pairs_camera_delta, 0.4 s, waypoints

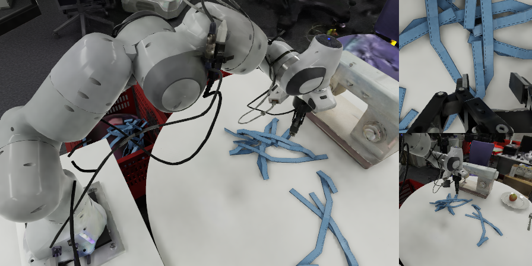R 331 -18 960, 2 63 77, 46 -69 56, 56. Camera 843, 0 -64 -77

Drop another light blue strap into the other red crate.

position x=+35 y=+25 z=+15 rotation rx=+0.0 ry=+1.4 rz=+3.2 grip=+1
